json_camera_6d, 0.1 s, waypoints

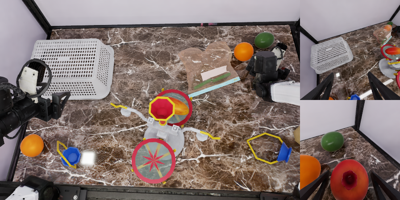R 471 -140 918, 51 -46 73, 84 47 -28, 95. L -265 -26 648, 35 -44 83, 92 33 -22, 77. Camera 850, -7 -41 -91
{"right": {"position": [0.471, -0.140, 0.918], "rotation": [0.215, -0.755, -0.619, 0.835, 0.471, -0.284], "gripper": 0.095}, "left": {"position": [-0.265, -0.026, 0.648], "rotation": [0.172, -0.837, -0.520, 0.920, 0.326, -0.219], "gripper": 0.077}}

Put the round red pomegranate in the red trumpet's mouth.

{"right": {"position": [0.469, -0.141, 0.921], "rotation": [0.200, -0.768, -0.608, 0.851, 0.444, -0.281], "gripper": 0.095}, "left": {"position": [-0.264, -0.026, 0.647], "rotation": [0.165, -0.836, -0.523, 0.923, 0.318, -0.216], "gripper": 0.078}}
